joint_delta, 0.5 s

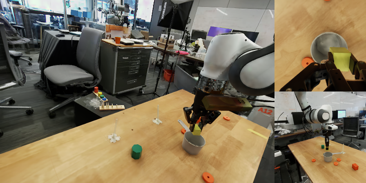R joints -1 26 8 -126 -8 149 49, 538 79 116, -4 -1 -100, 56 83 -3, 31. Camera 378 558 456, 67 -60 -44, -61 -78 13

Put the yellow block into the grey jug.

R490505497482484542464470
